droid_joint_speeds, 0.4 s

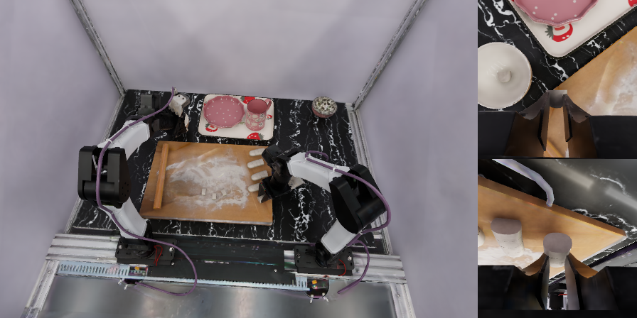R joints 35 96 57 -51 -8 98, 198 -95 47, -7 13 -99, -89 -45 1, 18. L joints -2 100 69 -15 29 25, 442 230 132, 61 -49 -63, -62 -79 2, 17. Camera -162 1 934, 51 0 -86, 4 -100 2

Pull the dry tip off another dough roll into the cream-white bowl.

[0.00, 0.01, -0.02, 0.04, -0.01, -0.01, 1.00, 0.15, 0.42, 0.50, -0.10, 0.01, 0.03, 1.00]
